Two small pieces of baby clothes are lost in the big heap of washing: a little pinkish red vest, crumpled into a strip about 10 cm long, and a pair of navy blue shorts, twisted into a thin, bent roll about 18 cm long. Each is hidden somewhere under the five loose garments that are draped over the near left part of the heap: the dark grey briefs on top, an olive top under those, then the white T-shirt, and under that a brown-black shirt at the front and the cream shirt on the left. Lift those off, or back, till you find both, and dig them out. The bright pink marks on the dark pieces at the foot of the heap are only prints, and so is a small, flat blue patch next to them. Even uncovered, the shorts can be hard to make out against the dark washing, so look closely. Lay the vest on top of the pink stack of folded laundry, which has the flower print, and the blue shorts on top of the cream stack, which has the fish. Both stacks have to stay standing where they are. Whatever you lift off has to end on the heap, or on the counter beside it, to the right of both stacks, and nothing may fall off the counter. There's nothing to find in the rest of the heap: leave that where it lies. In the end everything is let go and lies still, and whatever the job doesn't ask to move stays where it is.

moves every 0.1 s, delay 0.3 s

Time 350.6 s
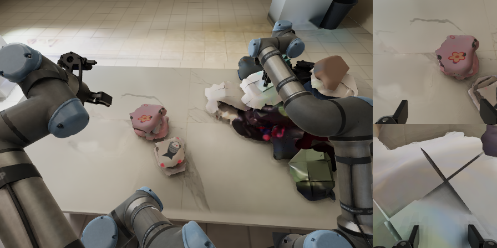C552 R611684468503600494515505599063 L421623370501587549600502493087

R501503499
R501503499
R500500500
hold
hold
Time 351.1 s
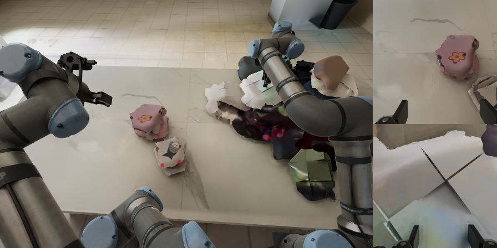C552 R611685468503600495515505599063 L421623370501587549600502493087

hold
hold
hold
hold
hold
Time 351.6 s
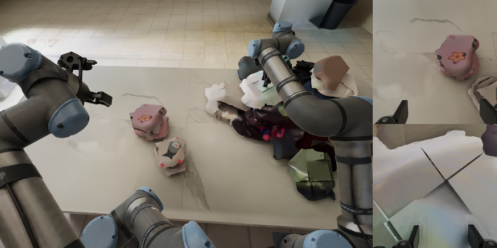C552 R611684468503600495515505599063 L421623370501587549600502493087

R500503500504500500500
R500504501508500499500
R500504500508500499460
R501502500506500499460
R501501500504500499460
hold
R500500498501500500460
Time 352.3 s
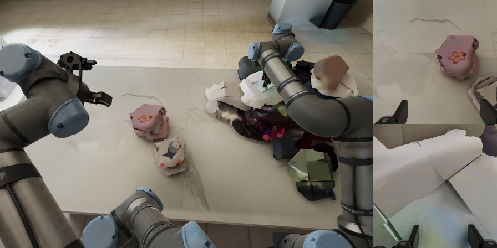C552 R611685469504600499515500599063 L421623370501587549600502493087

R499501498500500500465
R500500499500500500476
R500499499500500500477
R500496499500500500489
R500492499500500500490
